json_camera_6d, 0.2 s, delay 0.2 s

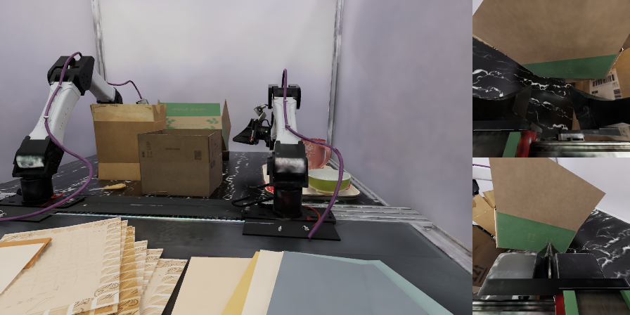R 0 -82 1099, -94 -15 31, 28 15 95, 0. L -345 -75 1076, 95 30 12, 15 -7 -99, 86. Camera 250, 0 -98 -20
{"right": {"position": [0.000, -0.082, 1.099], "rotation": [0.187, -0.977, 0.103, 0.285, 0.154, 0.946], "gripper": 0.000}, "left": {"position": [-0.345, -0.075, 1.076], "rotation": [0.284, -0.952, 0.111, 0.147, -0.071, -0.987], "gripper": 0.086}}

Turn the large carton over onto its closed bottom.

{"right": {"position": [-0.014, -0.082, 1.100], "rotation": [0.227, -0.964, 0.140, 0.262, 0.199, 0.944], "gripper": 0.000}, "left": {"position": [-0.326, -0.088, 1.069], "rotation": [0.251, -0.962, 0.107, 0.104, -0.083, -0.991], "gripper": 0.086}}
